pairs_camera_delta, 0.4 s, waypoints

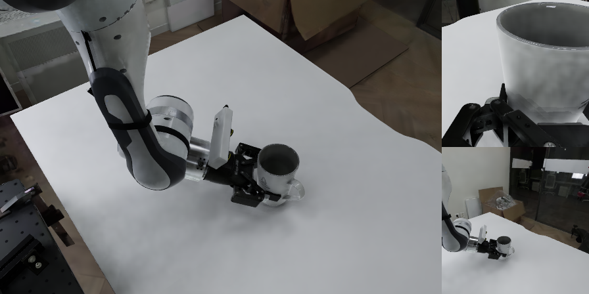R 125 78 873, 94 27 20, -9 77 -64, 75. Camera 767, 0 -64 -77

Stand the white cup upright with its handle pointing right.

position x=-1 y=+1 z=-2 rotation rx=+0.4 ry=-0.9 rz=-0.4 grip=+14
